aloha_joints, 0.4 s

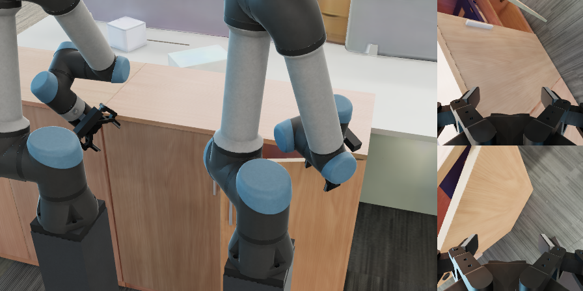R joints -228 -85 155 -167 -73 -3, 350 -334 419, 29 11 -95, -65 -70 -28, 85. L joints -178 -76 131 6 -250 -58, 349 313 431, 47 -33 -82, -67 47 -58, 85. Camera -902 -421 1336, 80 24 -55, 29 -96 0
[-3.100, -1.333, 2.293, 0.101, -4.357, -1.009, 1.00, -3.982, -1.478, 2.711, -2.920, -1.275, -0.056, 1.00]

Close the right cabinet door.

[-3.099, -1.333, 2.293, 0.102, -4.357, -1.009, 1.00, -3.991, -1.506, 2.710, -2.889, -1.273, -0.065, 1.00]
